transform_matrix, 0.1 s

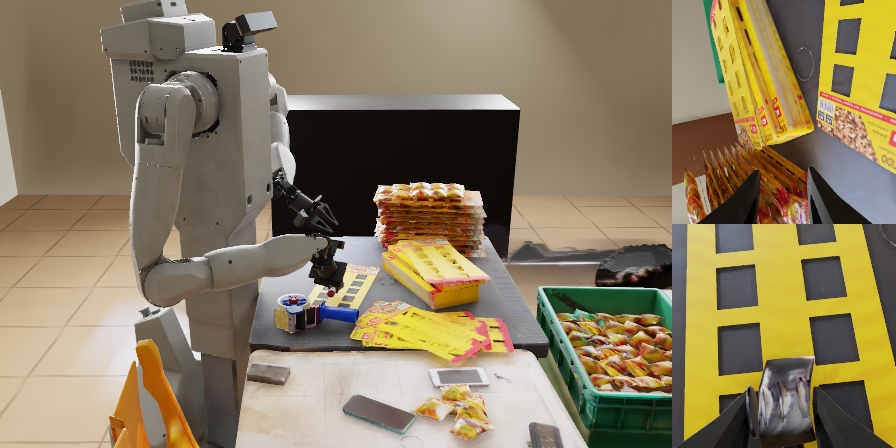R 317 117 39, 2 61 -79, 100 -4 -1, 38. L 249 288 158, 84 2 -54, -54 -2 -84, 29. Camera 943 -1667 922, -31 89 -34, 94 33 0
right matrix: 0.037 0.999 0.019 0.317 0.788 -0.041 0.615 0.117 0.615 -0.008 -0.788 0.039; gripper: 0.038
left matrix: 0.030 -0.535 0.844 0.249 -1.000 -0.018 0.024 0.288 0.003 -0.845 -0.535 0.158; gripper: 0.029

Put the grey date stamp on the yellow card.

right matrix: 0.044 0.999 0.032 0.322 0.785 -0.055 0.616 0.116 0.617 -0.002 -0.787 0.030; gripper: 0.032
left matrix: 0.030 -0.535 0.845 0.249 -1.000 -0.019 0.024 0.288 0.003 -0.845 -0.535 0.158; gripper: 0.030
